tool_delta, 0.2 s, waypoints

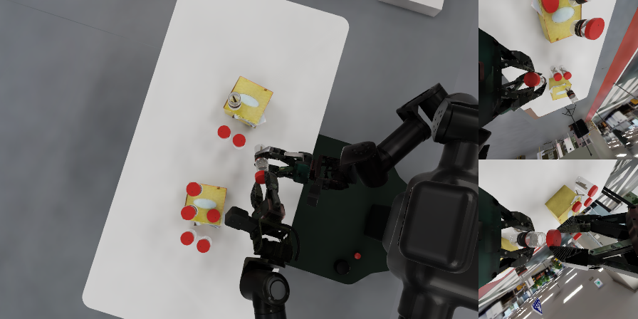R 58 1241 84, -96 20 19, -1 -73 68, 38. L 69 1189 25, -7 69 72, 51 -59 62, 41. Camera 1372, 0 100 7, 100 0 0

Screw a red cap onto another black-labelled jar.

R500500500500500500486 L494504502498499499495
